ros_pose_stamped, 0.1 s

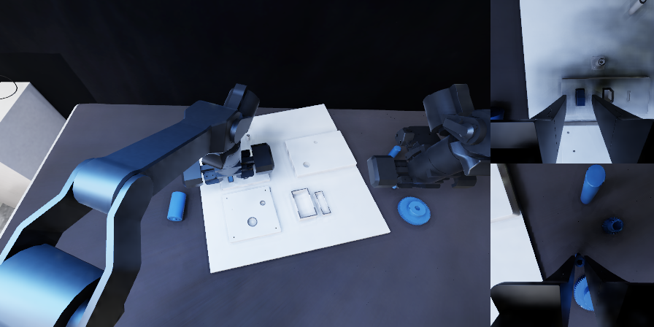R 390 -241 33, 20 1 -98, 2 -100 0, 9. L 396 141 33, 22 6 -97, 24 -97 0, 31. Camera 118 70 538, 52 6 -85, 5 -100 -4
right_pose: {position: {x: 0.3898, y: -0.2415, z: 0.0332}, orientation: {x: -0.995, y: -0.011, z: -0.101, w: 0.002}}
right_gripper: {position: 0.0088}
left_pose: {position: {x: 0.3962, y: 0.1414, z: 0.0326}, orientation: {x: -0.986, y: -0.121, z: -0.111, w: 0.016}}
left_gripper: {position: 0.0314}

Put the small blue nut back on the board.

right_pose: {position: {x: 0.3875, y: -0.2318, z: 0.0585}, orientation: {x: -0.995, y: 0.000, z: -0.097, w: 0.004}}
right_gripper: {position: 0.0023}
left_pose: {position: {x: 0.3958, y: 0.1418, z: 0.0490}, orientation: {x: -0.986, y: -0.121, z: -0.112, w: 0.014}}
left_gripper: {position: 0.0321}
